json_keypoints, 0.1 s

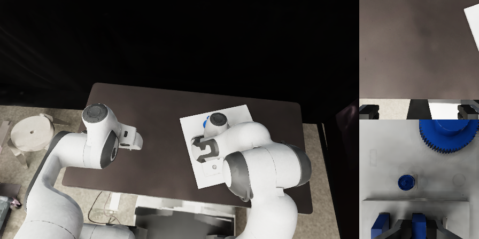R 485 -126 30, 0 0 -100, 33 -95 0, 12. L 332 253 310, 1 0 -100, -1 -100 0, 78. Camera 40 1 1189, 44 3 -90, 10 -100 1
{"right": {"points": [485.1, -125.4, 149.7, 479.6, -110.7, 29.6, 490.0, -140.9, 29.7]}, "left": {"points": [329.9, 253.7, 430.0, 331.2, 204.4, 310.2, 331.8, 302.3, 309.9]}}

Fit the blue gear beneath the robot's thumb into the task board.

{"right": {"points": [485.1, -125.1, 149.5, 477.5, -104.3, 29.4, 492.2, -147.2, 29.6]}, "left": {"points": [329.9, 253.7, 430.0, 331.2, 204.3, 310.2, 331.8, 302.3, 309.9]}}
